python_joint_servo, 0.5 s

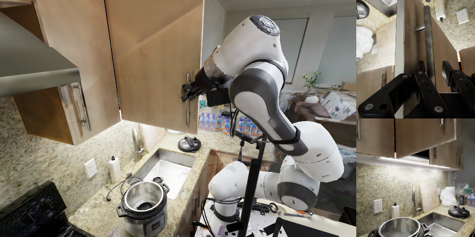R joints -24 -66 22 -97 -1 79 30, 185 115 902, 63 -44 -64, 58 82 1, 27. Camera -11 709 1081, 34 -86 -39, -93 -37 0
arm.servo_j([-0.420, -1.149, 0.391, -1.695, -0.017, 1.386, 0.521])
arm.gripper.move(0.027)

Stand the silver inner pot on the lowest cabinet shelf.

arm.servo_j([-0.399, -1.122, 0.366, -1.538, 0.010, 1.181, 0.489])
